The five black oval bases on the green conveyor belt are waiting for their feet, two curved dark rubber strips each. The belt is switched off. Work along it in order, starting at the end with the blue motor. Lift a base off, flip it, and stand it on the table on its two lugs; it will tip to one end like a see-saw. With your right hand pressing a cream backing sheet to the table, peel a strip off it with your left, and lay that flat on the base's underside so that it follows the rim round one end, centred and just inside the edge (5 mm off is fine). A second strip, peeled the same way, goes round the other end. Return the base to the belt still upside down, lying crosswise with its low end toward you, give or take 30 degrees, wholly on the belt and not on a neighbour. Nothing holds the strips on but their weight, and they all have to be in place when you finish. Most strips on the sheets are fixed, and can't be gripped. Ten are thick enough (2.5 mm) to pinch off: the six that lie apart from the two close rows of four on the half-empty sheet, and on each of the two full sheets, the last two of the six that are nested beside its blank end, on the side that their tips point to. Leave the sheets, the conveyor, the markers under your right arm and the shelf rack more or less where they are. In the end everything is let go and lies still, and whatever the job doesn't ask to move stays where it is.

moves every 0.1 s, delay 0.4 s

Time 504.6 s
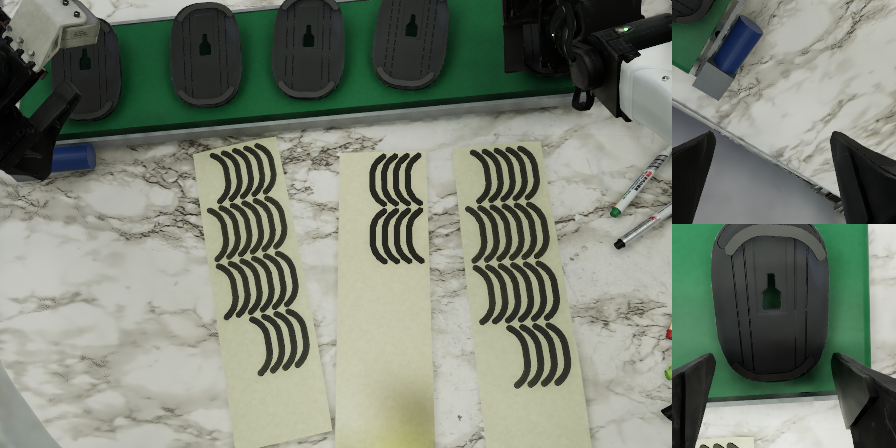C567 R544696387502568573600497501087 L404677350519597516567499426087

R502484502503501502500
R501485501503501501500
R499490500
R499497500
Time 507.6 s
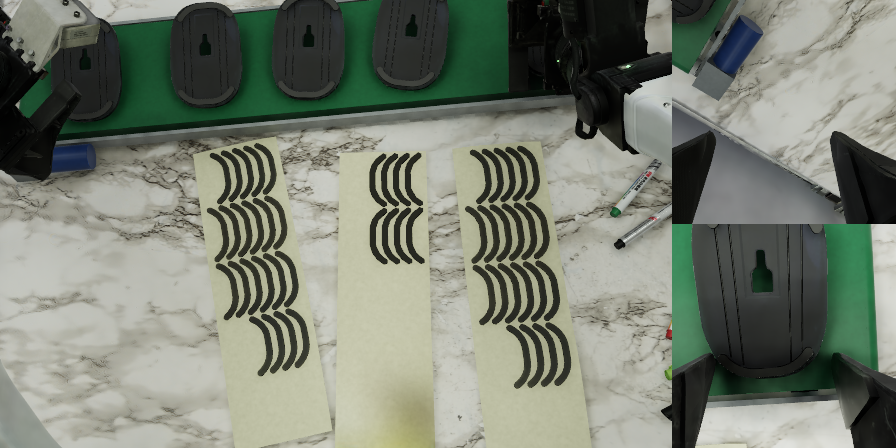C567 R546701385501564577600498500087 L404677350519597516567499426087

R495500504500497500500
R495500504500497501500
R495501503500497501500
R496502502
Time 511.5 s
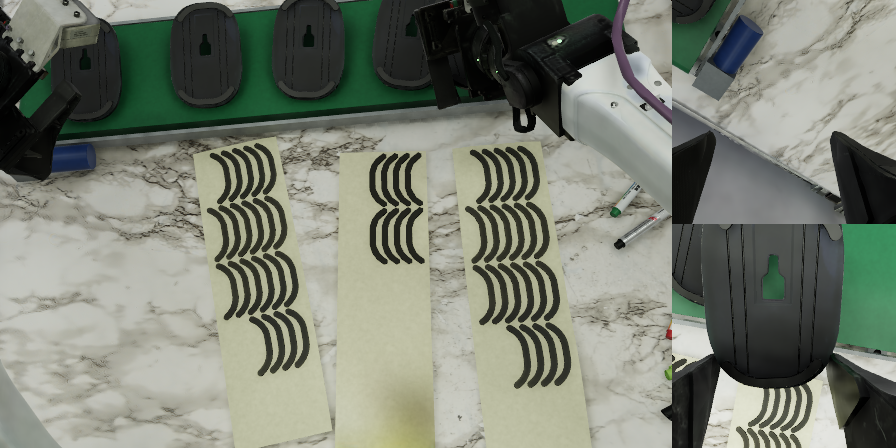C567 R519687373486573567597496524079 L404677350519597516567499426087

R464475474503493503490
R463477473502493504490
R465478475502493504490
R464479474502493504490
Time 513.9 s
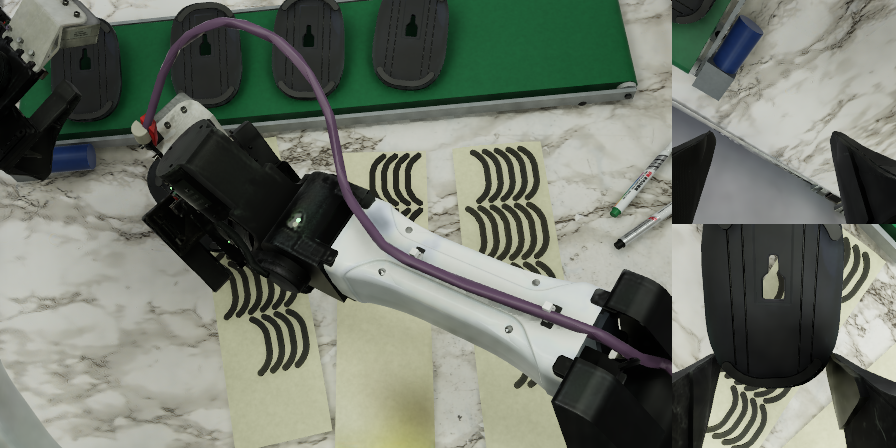C567 R453689331451572549570499571079 L404677350519597516567499426087

R461506476503491504490
R461509477503491505490
R463509479504492505490
R472512484503494505490
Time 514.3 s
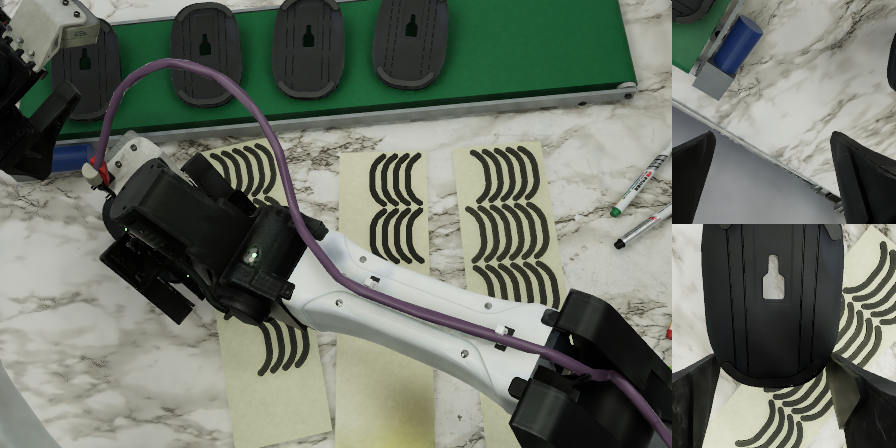C567 R442692324446571545564499577079 L404677350519597516567499426087

R480512490503496504490
R486510495502497505490
R490510498502498504490
R493512497501499503490
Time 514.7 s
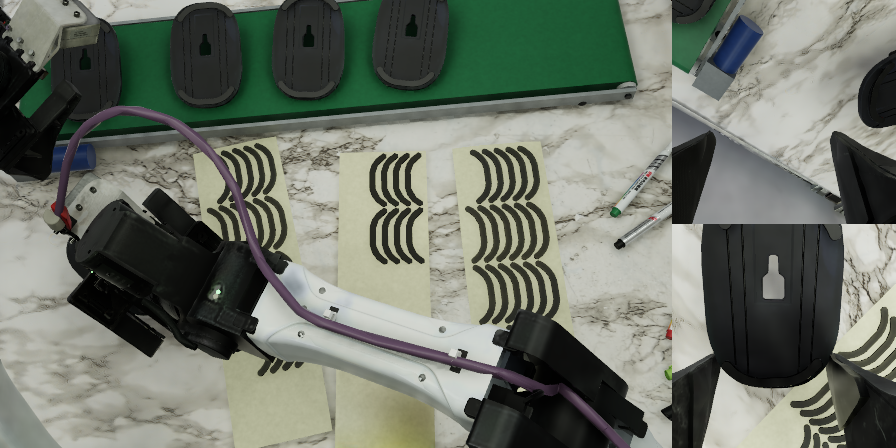C567 R432698317442570542557499582079 L404677350519597516567499426087

R496516496
R497517495
R498517495
R498516495
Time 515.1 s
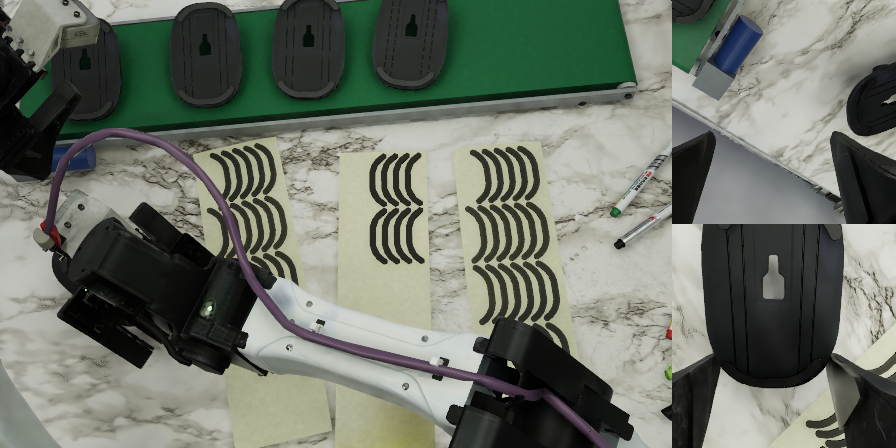C567 R429700316438567542555499583079 L404677350519597516567499426087

R499516495
R498514495
R499511496
R498508496
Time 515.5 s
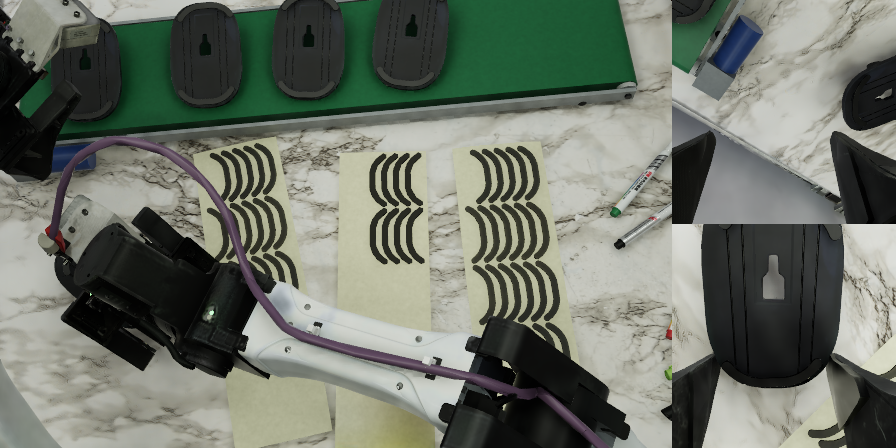C567 R428703316438567542555499583079 L404677350519597516567499426087

R499507495
R499506495
R499507495
R500506495
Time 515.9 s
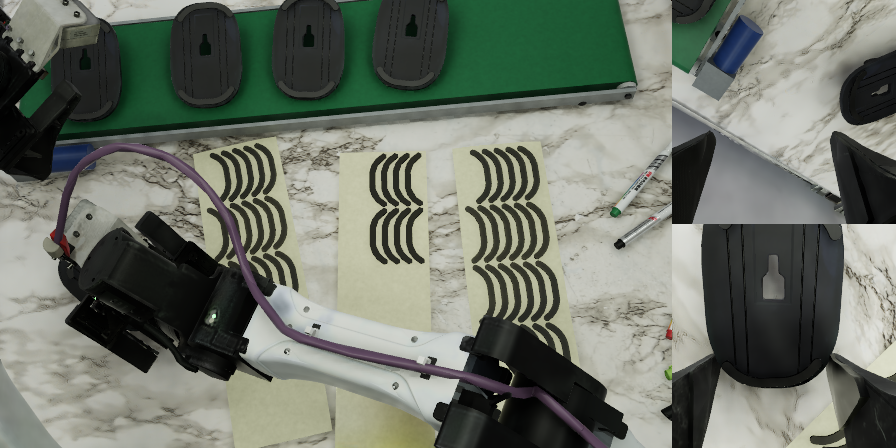C567 R428705316438566542555499583079 L404677350519597516567499426087

R499503496
R498501496
R499499498
hold
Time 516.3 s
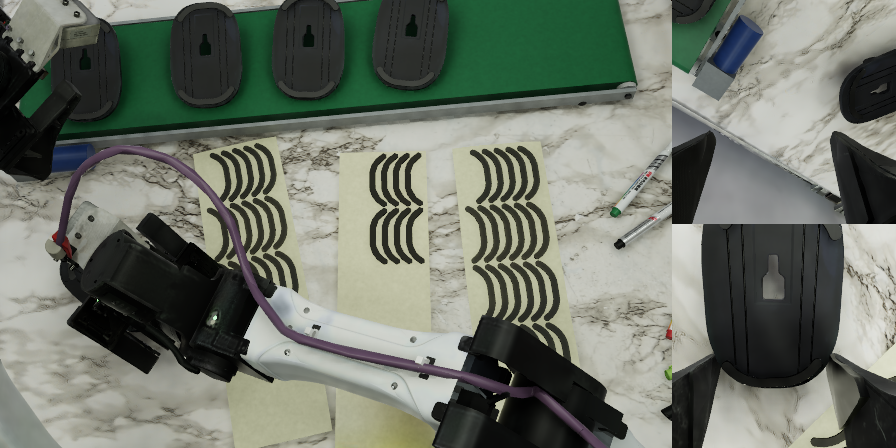C567 R428707316438566542555499583079 L404677350519597516567499426087

hold
hold
hold
R501501501
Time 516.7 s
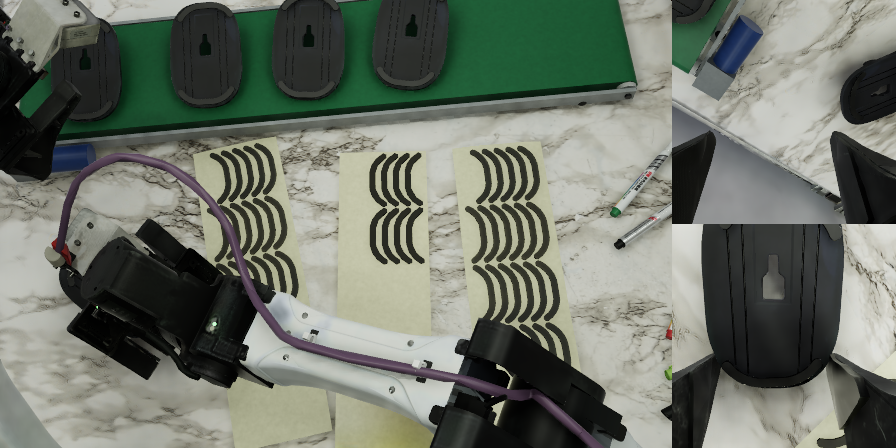C567 R428707315438566541555499584079 L404677350519597516567499426087

R501503501
R500504501
R500505501
R500506502
R500507501
R501509501
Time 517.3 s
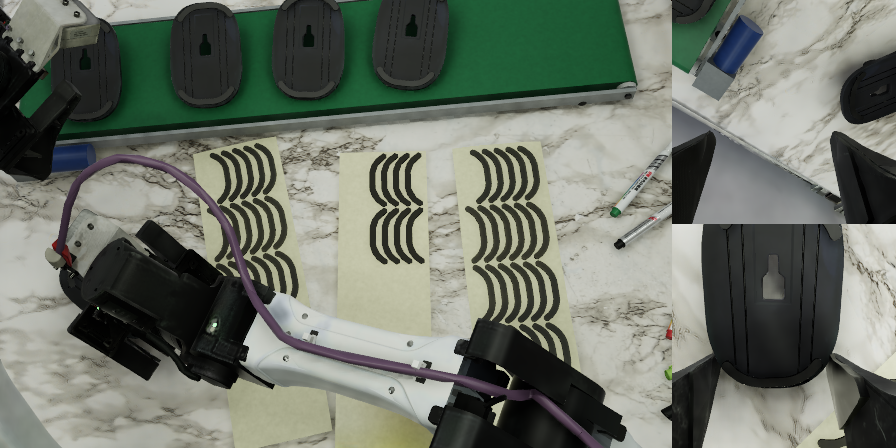C567 R428708315438566541555499584079 L404677350519597516567499426087

R500509501
R500509501
R500508502
R501507501
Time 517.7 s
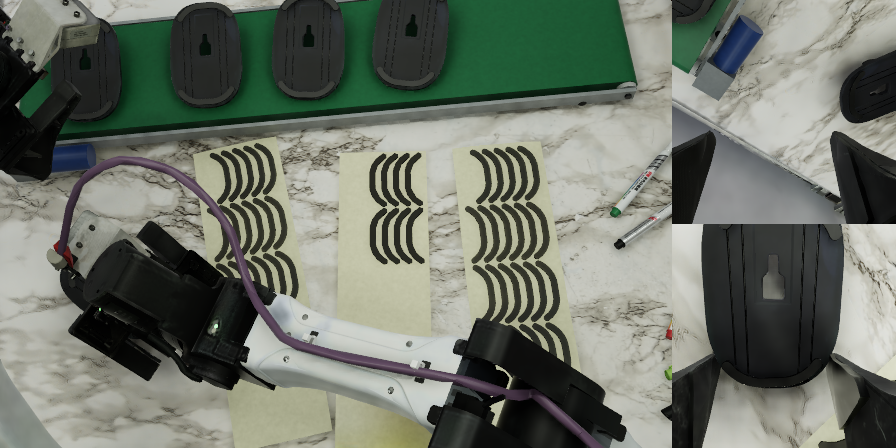C567 R428708315437566541555499584079 L404677350519597516567499426087

R501507501
R501507501
R501507501
R502506501
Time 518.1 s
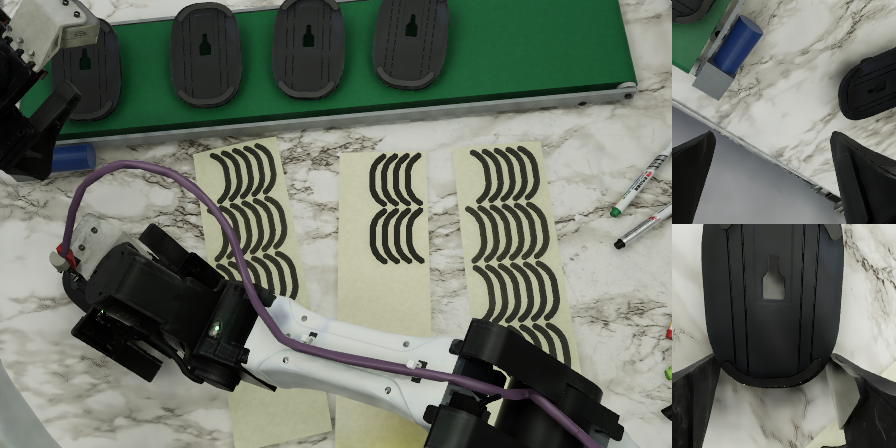C567 R428710315437566541555499584079 L404677350519597516567499426087

R502506501
R502506501
R502506501
R502506501
